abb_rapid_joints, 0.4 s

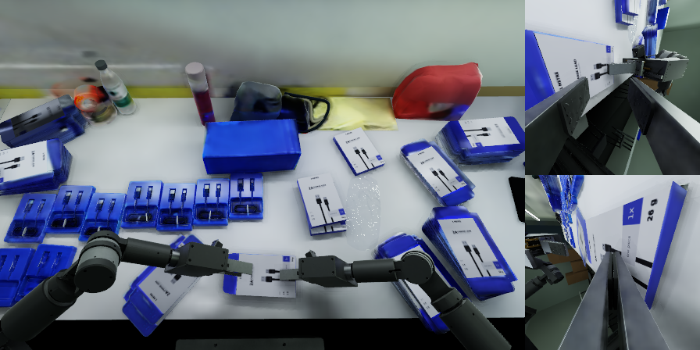R joints 126 -71 45 69 -90 60 17, 371 -106 37, 5 84 -54, -4 -54 -84, 0. L joints -117 -84 141 -95 -62 63 -46, 376 1 97, -6 -84 -54, -4 -54 84, 41. Camera 259 -46 800, 47 0 -89, -1 -100 0
T_ROB_R: MoveAbsJ [125.5,-71.3,44.9,69.2,-89.8,59.6,17.3], vmax, fine, tool0;
T_ROB_R: g_MoveTo 0.0;
T_ROB_L: MoveAbsJ [-116.8,-84.4,140.6,-95.2,-62.4,63.1,-46.3], vmax, fine, tool0;
T_ROB_L: g_MoveTo 40.6;

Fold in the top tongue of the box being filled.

T_ROB_L: MoveAbsJ [-110.9,-75.5,134.4,-95.6,-69.1,63.2,-34.5], vmax, fine, tool0;
T_ROB_L: g_MoveTo 40.0;
